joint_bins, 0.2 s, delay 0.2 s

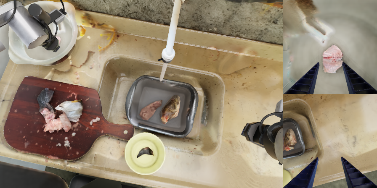R joints -60 -119 57 -101 -110 69 -71, 316 -504 280, 24 -7 -97, -25 -97 1, 57. L joints -85 50 -78 -63 74 71 79, 559 264 135, 32 16 -93, -44 -85 -29, 56. Camera 198 -178 962, 26 4 -97, 20 -98 1

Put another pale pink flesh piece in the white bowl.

128 128 128 128 128 128 128 141 116 146 133 97 135 147 117 141
